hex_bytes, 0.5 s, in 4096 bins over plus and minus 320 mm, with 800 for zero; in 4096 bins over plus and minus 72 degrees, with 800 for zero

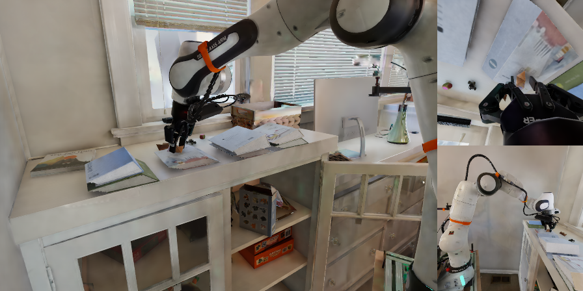R -149 237 825, -24 96 17, -49 3 -87, 47. Camera 277, -1 27 96, 100 3 0

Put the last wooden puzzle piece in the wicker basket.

7FD7FE7FF7FE803804FF0
